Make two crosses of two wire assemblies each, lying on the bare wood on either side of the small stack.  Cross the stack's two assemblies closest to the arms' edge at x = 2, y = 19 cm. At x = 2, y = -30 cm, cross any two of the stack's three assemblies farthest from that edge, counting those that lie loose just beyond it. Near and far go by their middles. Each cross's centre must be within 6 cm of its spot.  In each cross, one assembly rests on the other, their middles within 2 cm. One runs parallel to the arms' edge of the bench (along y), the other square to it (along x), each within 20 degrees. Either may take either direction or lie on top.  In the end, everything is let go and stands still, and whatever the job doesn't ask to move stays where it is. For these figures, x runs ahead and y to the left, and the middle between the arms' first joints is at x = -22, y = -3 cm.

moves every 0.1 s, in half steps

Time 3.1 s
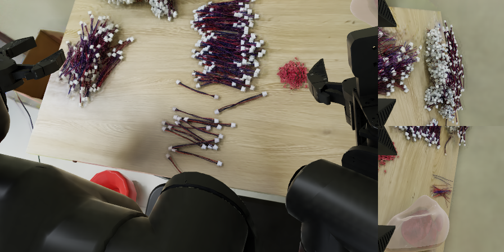C562 R516654327498559581600501502108e478639208 L353653371542556571586500449108e319639249

L515502518498508505492
L528504539496516512492
L575508510493528522486
L615516471491538529489
L629516432490546531486
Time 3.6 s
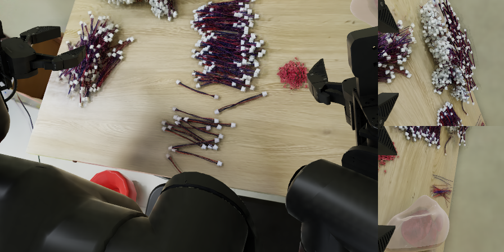C562 R516654327498559581600501502108e478639208 L367655372545566560575509434095e310637264

L616520413490546533490
L610518401490546533486
L604520396493548528490
L563506442496526518494
L556512441491522524490e487406663
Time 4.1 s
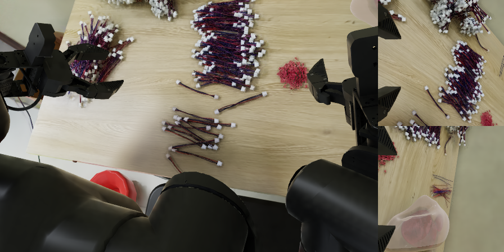C562 R516654327498559581600501502108e478639208 L393662348545581536541517410078e303628290

L571512425491530535492e532396715
L594516381486546545486e585390750
L603518350485558556490e637376768
L599522332485566567486e690362768
L590530327486572577490e742348753
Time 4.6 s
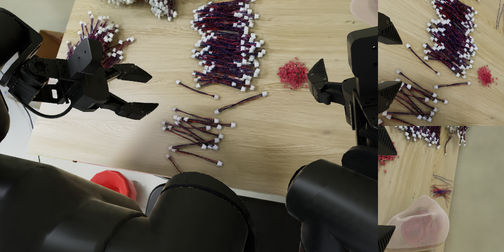C562 R516654327498559581600501502108e478639208 L417665327545588517516510402060e318619318

L570544336493574585494e782340716
L553562353499574589500e812340663
L532574390508566584500e793360600
L522574429513552568500e749394534
L512554479512528534500e634450496
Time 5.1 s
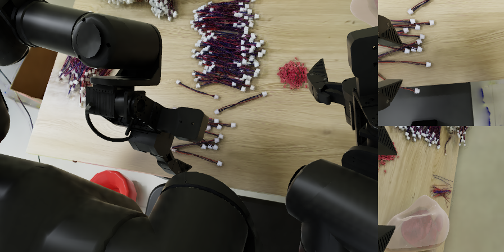C562 R516654327498559581600501502108e478639208 L432675297504600499467501406057e369599341

L507534495503510514500
L501516497499504504500
L501504497
Le501492502
Le503490503
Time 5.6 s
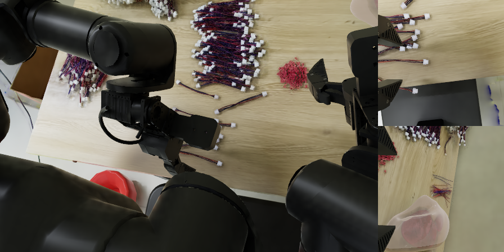C562 R516654327498559581600501502108e478639208 L433678296501600499464499407057e375598340

hold
hold
hold
hold
L496504501501500502460
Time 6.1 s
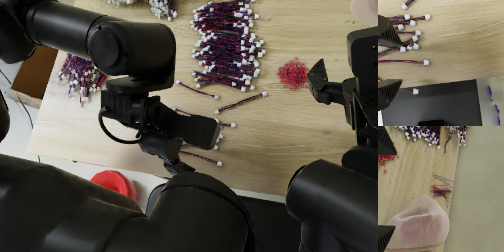C562 R516654327498559581600501502108e478639208 L433678297500600500464500407052e375597340

L493508505500500500460
L494508506500500500468
L494508502500500500486e496476508
L497508503500500500495e499468509
L493506509
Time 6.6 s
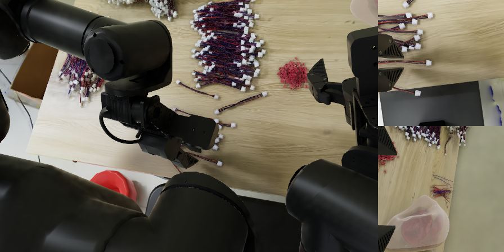C562 R516654327498559581600501502108e478639208 L431680297500600499464499407016e374595341

L495510504
L497512503
L496512501e500478506
L498512501e503472508
L500510506
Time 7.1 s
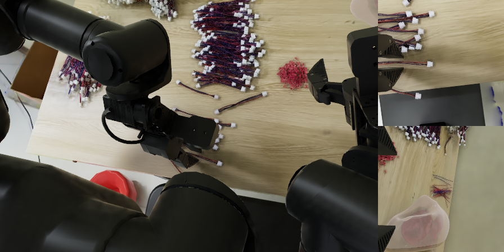C562 R516654327498559581600501502108e478639208 L431684298500600500464500407016e374592342

L500510500
L499508498
L499508498e503486503
L499508498e503484503
L501506504
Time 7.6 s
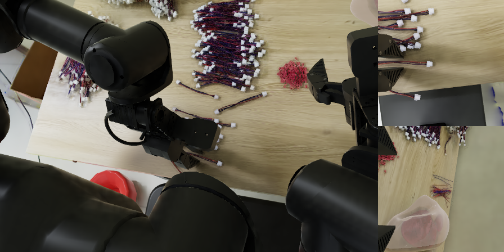C562 R516654327498559581600501502108e478639208 L430686298500600500464500407016e374592342

L500506500
L500500500
hold
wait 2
L500500500500500500484
L500500500500500500484
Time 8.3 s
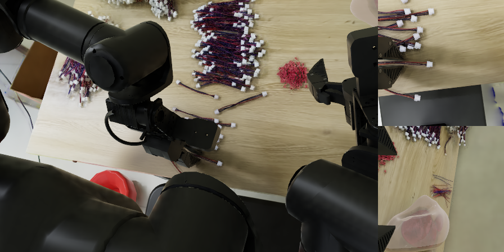C562 R516654327498559581600501502108e478639208 L430686298500600500464500407006e374591342

L500500500500500500491
hold
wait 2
L500490500
L500480500
L503464503
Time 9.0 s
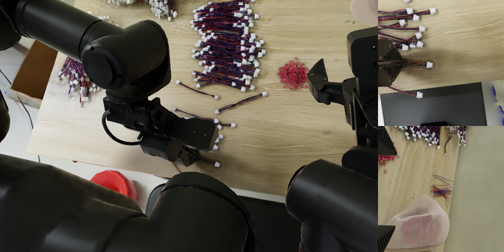C562 R516654327498559581600501502108e478639208 L430684298499600499464499407003e374590342

L505454502
L506470506
L506488504e503482501
L503496501e503488501
L501498504
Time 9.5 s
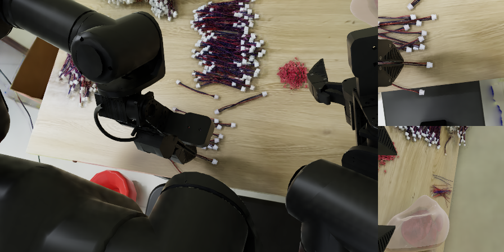C562 R516654327498559581600501502108e479639208 L430678298500600500464500407003e374584343

hold
hold
R503500514496492495488 L484492510
R503502528493482492488 L467482520500498500497
R490504550488466483478 L432482541500494500497
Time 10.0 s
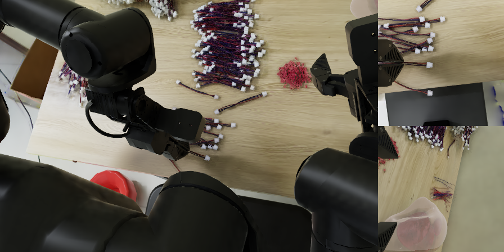C562 R516654330495561579600498508101e485638210 L427677300500600500464500407003e371583344

R477510563483456476484 L406484552500494500497
R454516550482450472478 L393490556500494500497e367482508
R435520531482450472485 L393492556499494498497e363480495
R424526512481448475479 L387498558500492500497
R424526501483448474485 L390500555500492500497
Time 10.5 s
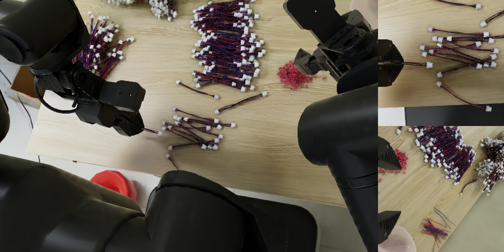C562 R501660340478577560582481555068e517625222 L397675317500600500471500404003e334581343

R427526491482450472478 L394506549499494498497
R426526488480450473484 L396510547499494498497e368480436
R427524485482450472478 L410516533498494501497e399468442
R431524484482450472485 L423522527
R430524480483450474479 L454524514498496501497
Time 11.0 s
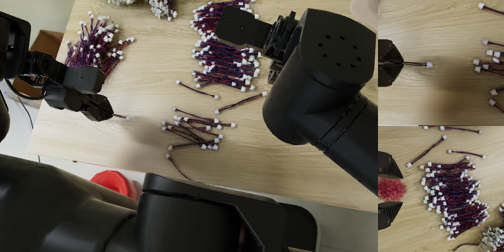C562 R483667335476590536548479585040e532610238 L376679329501600501474501403003e307578330

R433522483485450474485 L475522500
R431526479483450474482 L490512501
R430526482483450474488 L494504500
R432530481483450474493 Le504486505
R434534481483450474500 Le506484504
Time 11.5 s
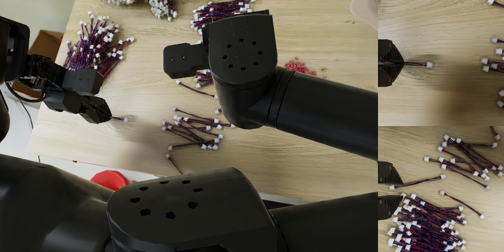C562 R466674329488599511501489599018e531608263 L373682329500600500476500403003e305578328

R450534485486458479500
R463534490490466482500
R481526494494478487500
R491518499495486493500e493484530
R501508502499494496500e500482519
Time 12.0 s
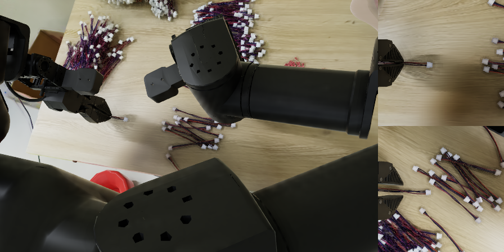C562 R458682326500600500473500596018e525608276 L372682329500600500476500403003e305577329

R502500506
hold
hold
hold
R498504501 L502504499
R497508499500502500500 L502508499
